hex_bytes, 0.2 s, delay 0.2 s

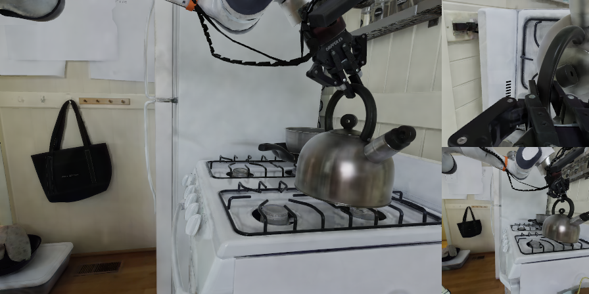R 270 -39 515, 60 79 11, -78 61 -14, 19. Camera 251, 1 17 98, 100 -4 0

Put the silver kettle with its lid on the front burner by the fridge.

5F08176757FF85485FFF6
